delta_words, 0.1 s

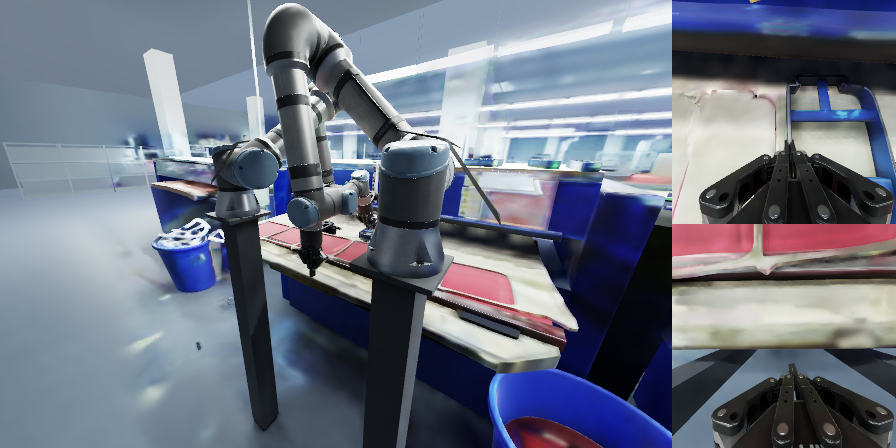R -82 409 717, 0 100 0, 80 0 -61, 1. L 173 389 1170, 22 91 35, 84 0 -54, 5. Camera 488, 0 30 95, 100 0 0

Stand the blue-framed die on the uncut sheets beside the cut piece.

R right 0 tipaway 0 close 1 L down 3 near 1 tipaway 0 open 23
